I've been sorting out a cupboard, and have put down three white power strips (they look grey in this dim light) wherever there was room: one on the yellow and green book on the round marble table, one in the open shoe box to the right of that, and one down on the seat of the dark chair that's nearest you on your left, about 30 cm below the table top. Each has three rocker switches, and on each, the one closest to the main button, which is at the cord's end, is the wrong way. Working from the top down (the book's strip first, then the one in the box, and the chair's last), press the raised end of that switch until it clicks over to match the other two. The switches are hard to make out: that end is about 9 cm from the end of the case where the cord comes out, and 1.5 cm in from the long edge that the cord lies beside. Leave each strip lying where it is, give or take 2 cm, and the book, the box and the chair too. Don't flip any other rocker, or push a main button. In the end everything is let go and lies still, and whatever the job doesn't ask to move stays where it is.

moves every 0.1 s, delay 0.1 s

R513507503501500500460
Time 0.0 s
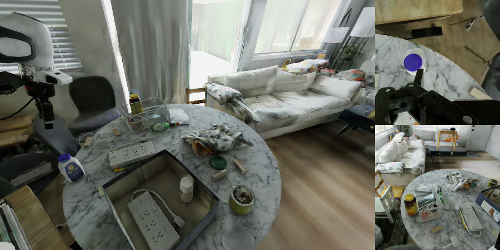C536 R370590372477595481427496569088e359480277

R526514507501499499460
R536519509502499499460
R544523510502498499460
R546524511503497499460
R545523511504496498460
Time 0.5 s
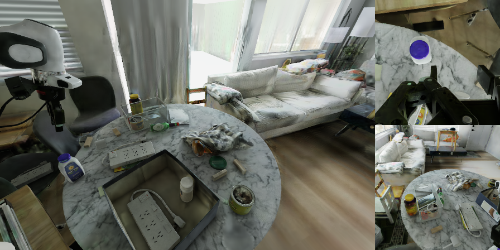C536 R379595374478596483427496569052e361480280

R544522512504496497460
R544521513505496497463
R543520513505495497472
R545521513505495497482
R546521513506495497491
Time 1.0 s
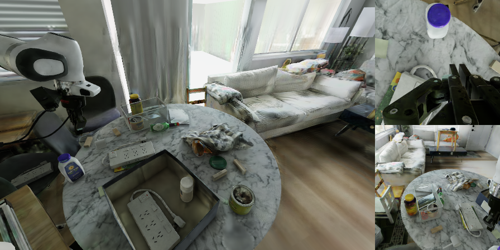C536 R394603377482598488425494566005e366480288

R545521513505495497500
R545521514505495497500
R546521515505495497500
R545521515505495497500
R545523515505495497500
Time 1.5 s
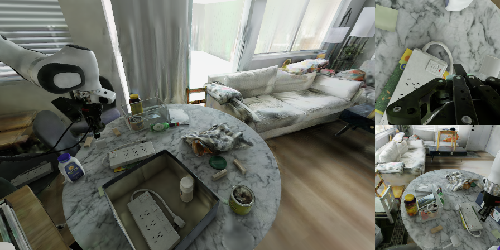C536 R409611380486599495422492562000e372481295

R545524516505496497500
R542524515504496497500
R532518513503497498500
R527517512502497498500
R523515511501497499500
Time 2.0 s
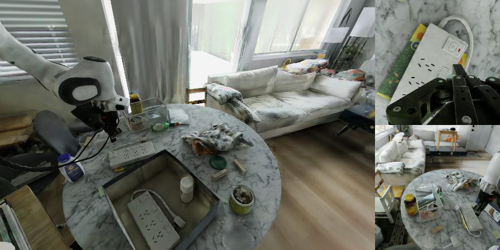C536 R422620384489599500420492559000e379484302

R521514510
R520512509
R519511509
R517509508
R516508507501498498500
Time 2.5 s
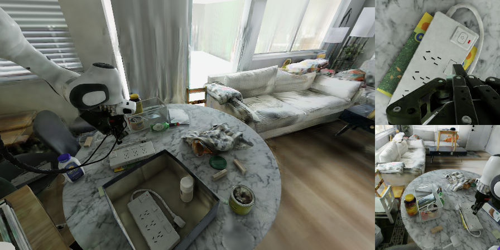C536 R426625386489599500419491558000e383486307

R515507506
R515507506
R514506505
R512503505
R511502504
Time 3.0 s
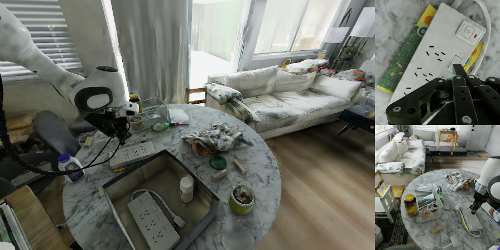C536 R429628387490600501419492558000e385488310

R509500503
R509499503
R509499502
R509499502
R507500502
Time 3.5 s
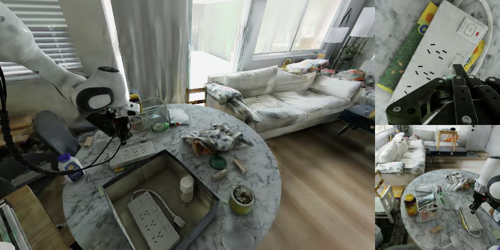C536 R430628388491600501419492557000e386488310

R505500501
R502501501
hold
hold
hold
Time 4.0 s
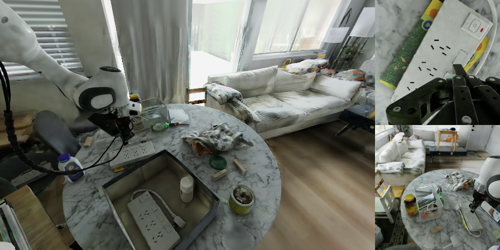C536 R431628388491600501418492557000e386488311

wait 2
R498501500
R497504501
R497507502
R496509502
R496509503
R496510504
R495510504
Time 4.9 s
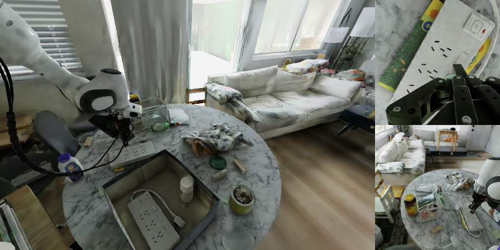C536 R431630388491600501418492557000e387489312

R495509505
R495509505
R495509505
R496508505
R496509505
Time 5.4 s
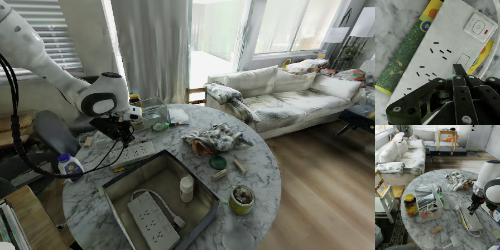C536 R431633388491600500418492556000e388490314

R496510505
R496509505
R496507505
R497504505
R497501504
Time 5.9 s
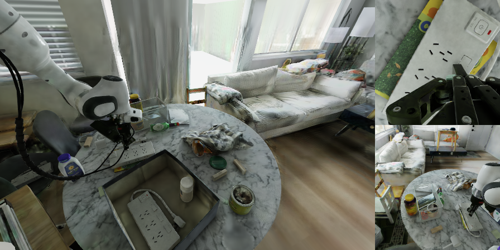C536 R430636389491600500418492556000e389492316

R497500504
R497500503
R496500503
R496502503
R497504502
R498506502
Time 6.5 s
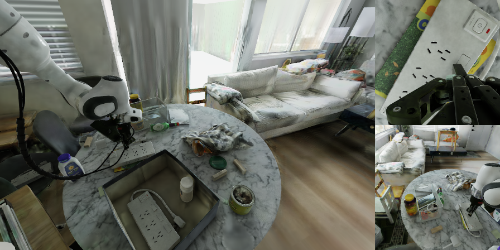C536 R430637390491600501417492556000e390492316

R499507501
R499507501
R499506501
R498506501
R498506501
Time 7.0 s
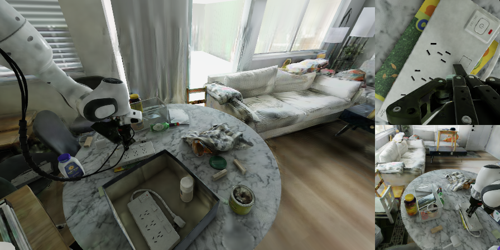C536 R430639390491600501417492556000e390493317

R498507501
R497510500
R496512499
R495514498
R494516498
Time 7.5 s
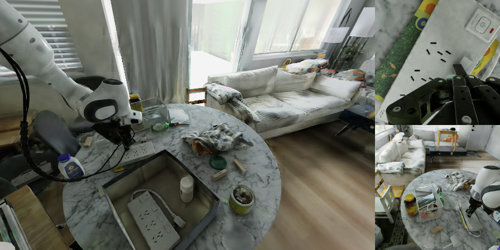C536 R430640390492600501417492556000e390493317

R500500500500500500500
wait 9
R503488494
R506475488
R513457477
R518442467500501500500
R525436455500504500500
R526437446500506500500
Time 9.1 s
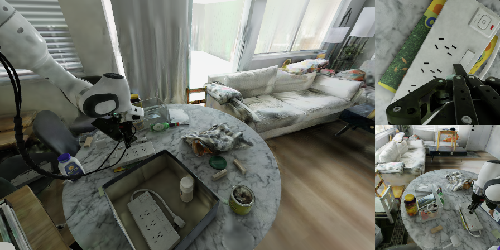C536 R434631387492600501418492557000e389490313

R524449443500507500500
R521461445500508500500
R517471450500508501500
R517478452500508501500
R518481453500508501500
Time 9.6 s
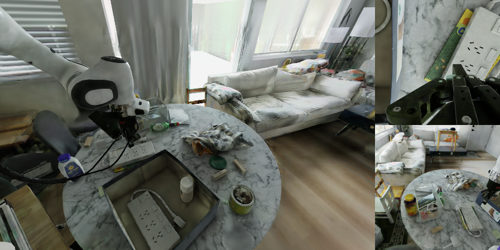C536 R446616371492600502425493566000e382484299

R519483454500508501500
R520486454500508501500
R520489453500509501500
R520491454500509501500
R519495454500509500500
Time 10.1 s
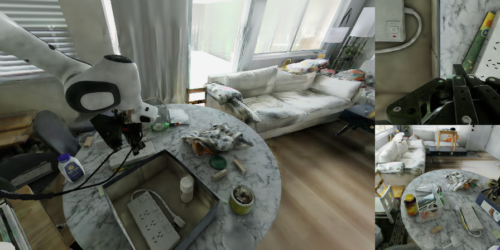C536 R456612356492600503434493575000e381482294

R519498454500509500500
R518501455500509500500
R518506457500508500500
R519511458501508500500
R519515460501508500500
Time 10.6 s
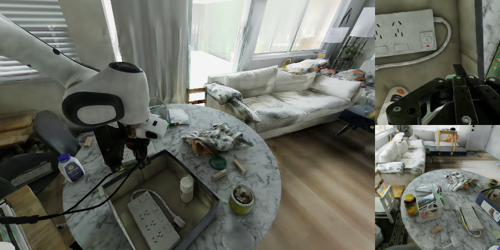C536 R464614340492600503444493583000e383482291

R520523462501508500500
R519528465501508500500
R517530470501507500500
R512524479502505500500
R510521484502504500500
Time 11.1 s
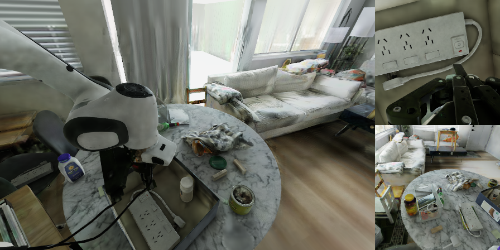C536 R471621326492600502453494588000e388484292

R508518487502503500500
R508516488502502499500
R508514489
R507512491502502499500
R506510492
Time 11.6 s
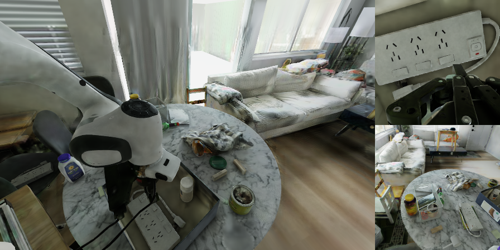C536 R474628322492600503456494589000e393486294

R506509493
R506508493
R506507493
R506507493
R506504495
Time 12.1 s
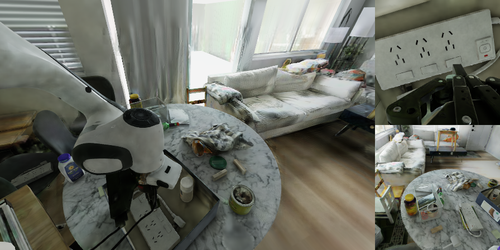C536 R474632319492600503457494590000e396487295

R505502497
R505500498
R505499499
R505499499
R504499498
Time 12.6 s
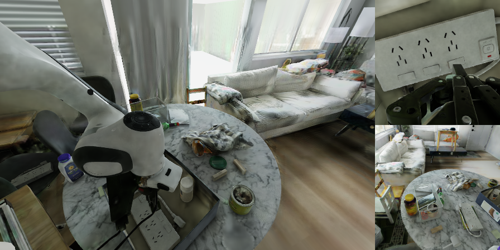C536 R475632319493600504457494590000e396487296

R503500499
hold
hold
hold
hold
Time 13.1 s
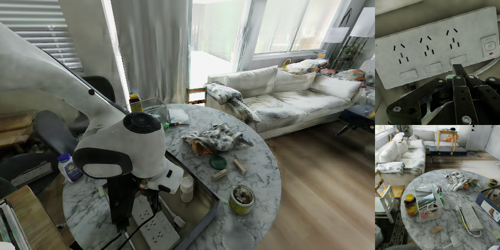C536 R476632318493600504457493590000e397487296

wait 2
R499502501
R498505501500501500500
R498508501
R498510502
R497509502
R497509503
R497509503
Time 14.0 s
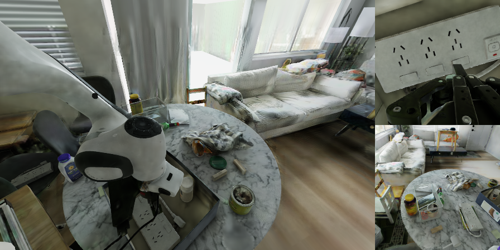C536 R476635318493600504458493590000e398488297

R497508503
R497509503
R497509503
R497509503
R497509503
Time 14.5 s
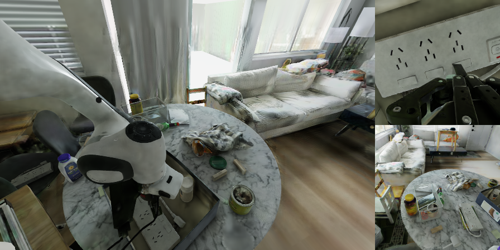C536 R476638318493600504458493590000e400489298

R498509503
R498508503
R498506502
R499503502
R499501502
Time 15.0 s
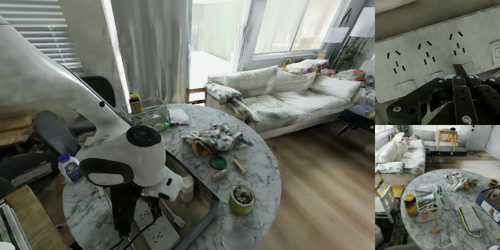C536 R475641318493600504458493590000e402491299

R499500502
R499500503
R499500503
R499501502
R500503501
R500505499
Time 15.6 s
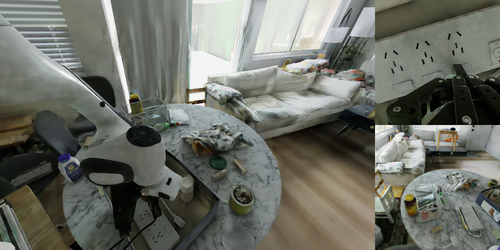C536 R475641319493600504458493590000e402491300

R500506499
R500507499
R500507499
R500507499
R499506499
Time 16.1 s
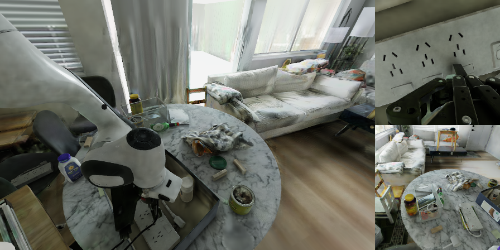C536 R475643319493600505458493590000e403491300

R499508498
R498509498
R497511497
R496514496
R495516495
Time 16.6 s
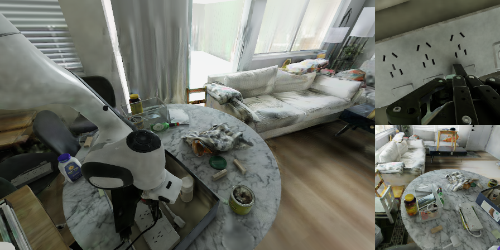C536 R475644319493600505458492590000e404492300

R500500500500500500500
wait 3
R491481507
R483462514
R471445521499500499500
R459433524498501498500
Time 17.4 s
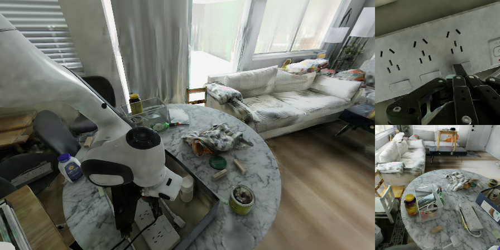C536 R475641321494600506457492590000e401490299

R446431523498500497500
R452449512
R448454510499499497500
R460470502
R470481499
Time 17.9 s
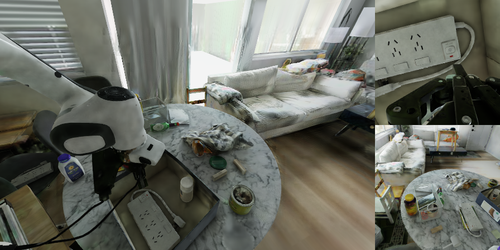C536 R464622331498600504454495589000e384482290

R479490496
R485495494
R488497494
R489497495
R490496496
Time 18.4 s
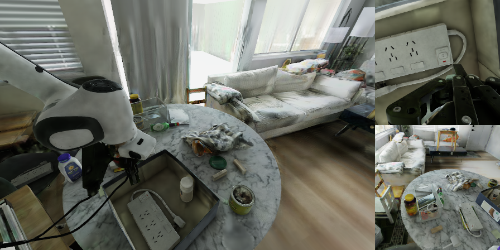C536 R460619331499600504454496589000e378481286

R493496498
R496496499
R499498499
hold
hold
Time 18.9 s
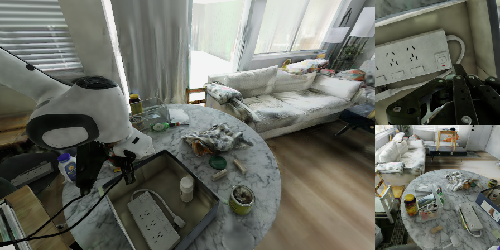C536 R458618330499600503455496589000e376480285

R501502500
R501502500
R501502500
R501501500
R502501500
R502501500
R501501500
R501501500
R501501501
R501501501
R501501501
R501501501
R502501501
R502501501
R502500501
R502500501
R502499501
R502499501
hold
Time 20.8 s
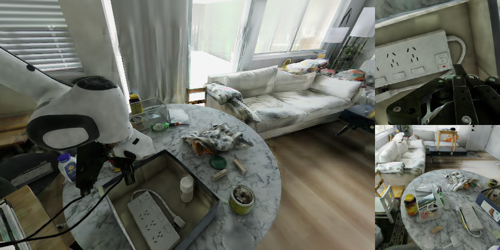C536 R458618330498600503455497589000e376480285

hold
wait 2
R483489509499499498500
R467478518497497496500
R455472522496497495500
R447470521497498494500
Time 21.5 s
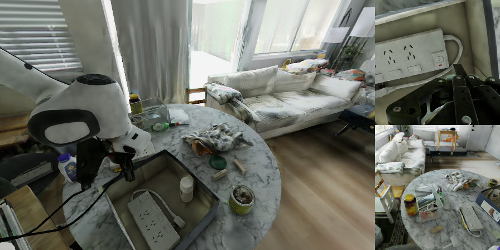C536 R456617334500600501452499588000e374480284

R446471515498498494500
R446475509498499493500
R447478507497499493500
R448481506497499493500
R448484506496499493500
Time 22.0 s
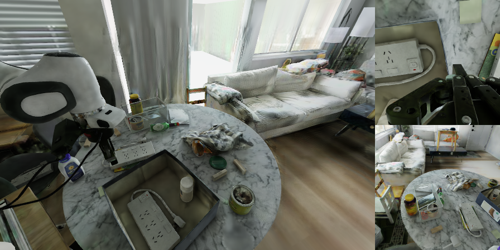C536 R439608344506600497447506585000e361480277

R449486506496499492500
R450488506496499492500
R450490505496498492500
R451491504495498492500
R452492504495498492500
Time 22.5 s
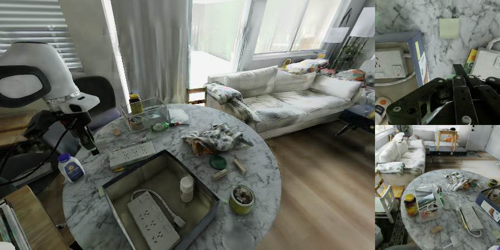C536 R421604351514599492443514581000e351482271

R453494504495498493500
R454496504496498493500
R454497504496498493500
R453499504496498494500
R453500504496498495500
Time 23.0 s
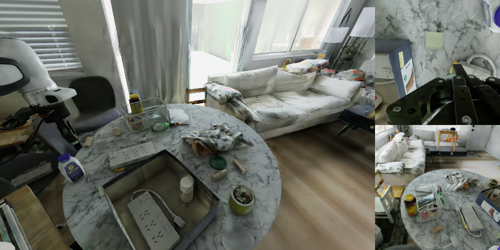C536 R403603356522597487439524576000e347483267

R453500505496498496500
R453502506496497497500
R452505507496497497500
R451508507495497498500
R451513506495497499500
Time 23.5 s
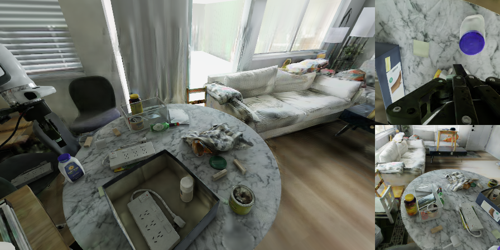C536 R386604359529594485435531569000e346483267

R451516505495496500500
R452518504495496500500
R452521502496496501500
R453524501496495501500
R454525501497495502500
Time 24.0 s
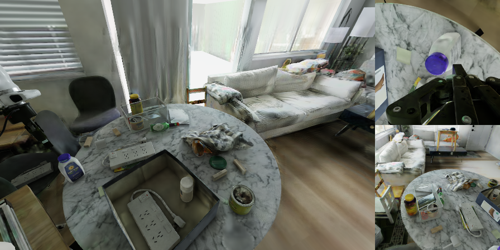C536 R369609362533593484429536560000e347482273

R456529500498494502500
R458532500498494502500
R461534499499493502500
R461535499499492503500
R461536499500492504500
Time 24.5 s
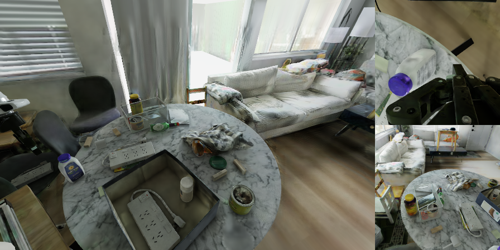C536 R353619362533593485421536551000e350481282

R461536500500492504500
R461536502500491504500
R460535505500491505500
R459535507500491506500
R457534510501491508500
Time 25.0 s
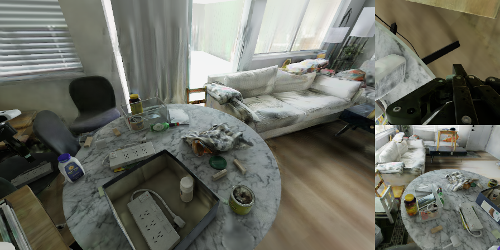C536 R340630363532594491414533538000e356482297

R456534512501491508500
R455533512501491508500
R454531513501490508500
R454530515502490508500
R455529516502490508500
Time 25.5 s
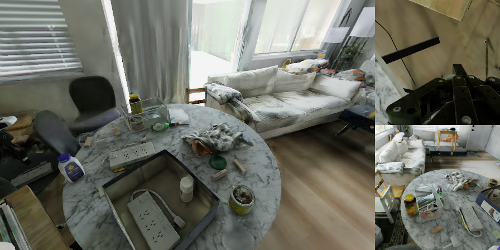C536 R325641369526597499406526524000e364488317

R455527518503489508500
R455526519504489508500
R456525521504488508500
R456524522505488508500
R457523523505488508500
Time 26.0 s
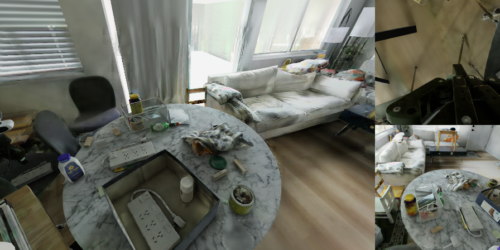C536 R310649377517598507402517508000e365498331

R457522524505488508500
R457521525505488508500
R456520526506488509500
R456519527506488509500
R456518527506488508500
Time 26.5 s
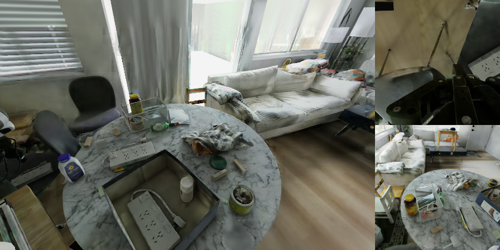C536 R295657388505598518401507489000e361508342

R456518527506488508500
R455518528506488508500
R463515522505491507500
R463516521505491507500
R462517522505490507500
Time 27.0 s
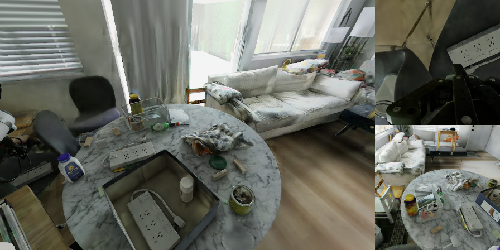C536 R283662397496597525403503475000e357517348

R458518524506489508500
R463516520504491507500
R462519519504492507500
R461521519504491506500
R458523521505490507500
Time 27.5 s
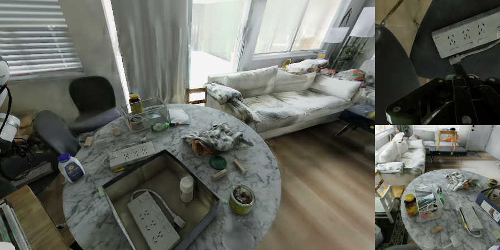C536 R272668406488594531407500464000e353527353

R463520517504491506500
R463524516504491506500
R463528516504491505500
R460531517505490505500
R465527513504492505500
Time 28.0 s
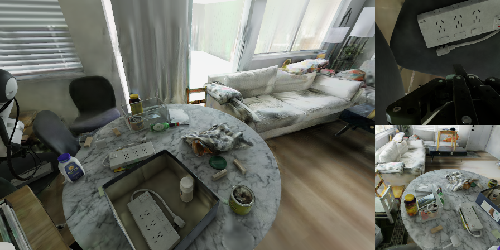C536 R262676413481592535411499455000e347540357

R466531510503493505500
R467534508502495505500
R467537507502496505500
R470532505501496505500
R475530502501497505500
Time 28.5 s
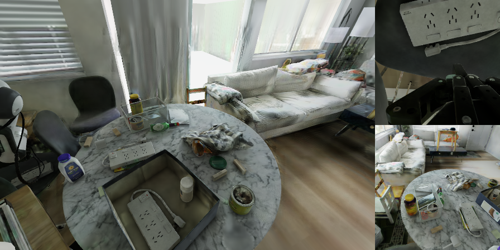C536 R252690416476590537414498450000e341556358

R479526500501497504500
R483523499501497504500
R484519498501498504500
R485514498500498503500
R486510498500499503500
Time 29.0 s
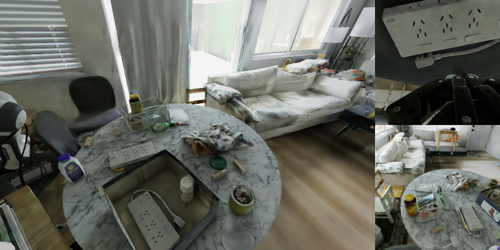C536 R249700416475589538415498448000e338566357

R487507498500499503500
R488506497500499503500
R489506497500499503500
R489506497500499503500
R490504497500499503500
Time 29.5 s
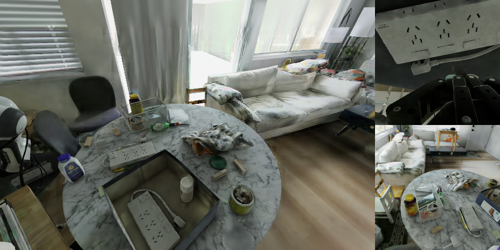C536 R248704415475589538415498448000e336571356

R490502498500499503500
R491499498500499503500e491501496
R491497498500499503500e492499497
R492496498500499503500
R492495498499500503500
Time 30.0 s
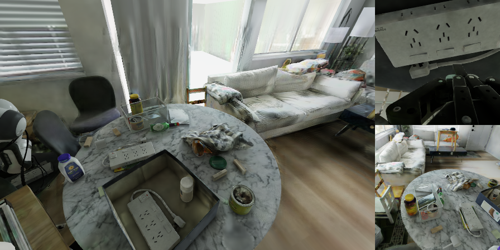C536 R247706415474589538415498447000e335573356

R494496498
R496497499
R499498499
hold
hold
